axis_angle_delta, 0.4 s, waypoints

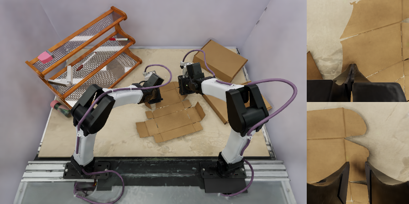R 415 -159 34, 56 22 -80, 26 -96 -9, 29. L 367 -21 19, 53 -26 -81, 6 -94 34, 0. Camera -114 13 861, 48 -1 -88, 0 -100 1

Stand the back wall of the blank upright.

right position: -0.9 1.9 1.2; rotation: 0.80 0.08 0.59 3.3; gripper: 2.8
left position: -0.2 0.4 -0.7; rotation: 0.83 0.51 0.23 1.5
